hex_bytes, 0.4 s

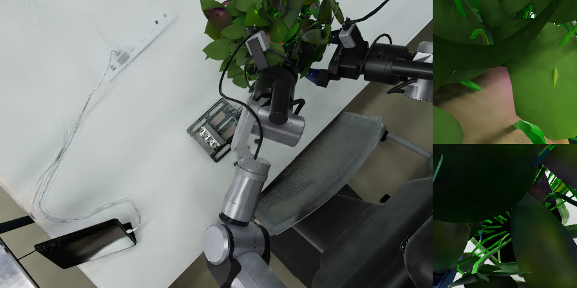R 231 840 283, -83 45 33, 47 24 85, 103. L 167 809 304, 19 51 84, 78 -59 19, 103. Camera 1002, 0 100 5, 100 0 0

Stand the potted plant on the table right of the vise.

6C085C8A67F880B7FC0007267258B77EE7F9804000
